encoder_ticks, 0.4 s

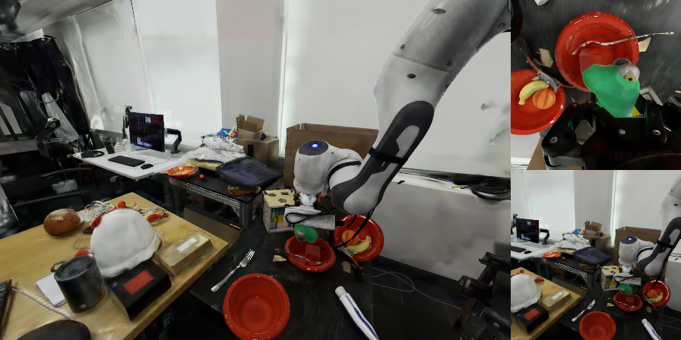R joints 13 49 -10 -109 -37 162 97, 623 23 128, 16 -27 -95, 84 54 -2, 65. Camera 323 524 565, 70 -62 -36, -66 -75 1
2202,2601,1934,807,1632,3892,3157,65

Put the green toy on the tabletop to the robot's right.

2102,2579,1963,783,1630,3923,3038,25
